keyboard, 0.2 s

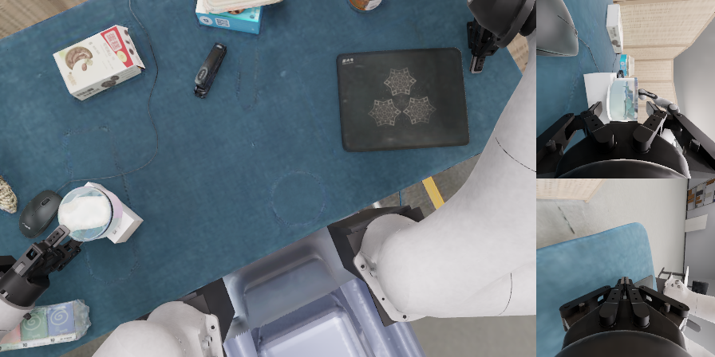R 453 776 338, 9 68 -73, -1 -73 -68, 1. L -382 715 -26, 65 9 75, 6 -100 6, 85. Camera 799, -1 99 11, 100 1 0

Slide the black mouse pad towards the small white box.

R> f2 x1 L> w1
